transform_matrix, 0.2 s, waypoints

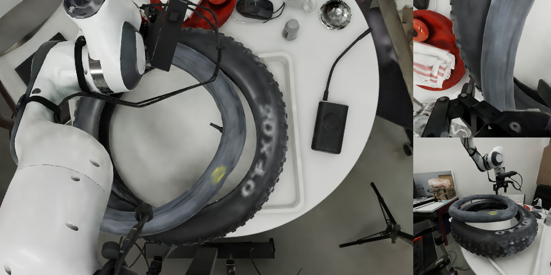R 756 66 213, 12 -8 -99, -94 30 -14, 83. Camera 459 -137 1045, 9 9 -99, 1 -100 -9
matrix: -0.306 -0.944 0.120 0.756 -0.951 0.299 -0.075 0.066 0.035 -0.137 -0.990 0.213; gripper: 0.083

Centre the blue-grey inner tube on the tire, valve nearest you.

matrix: -0.302 -0.945 0.129 0.760 -0.953 0.294 -0.074 0.065 0.032 -0.145 -0.989 0.214
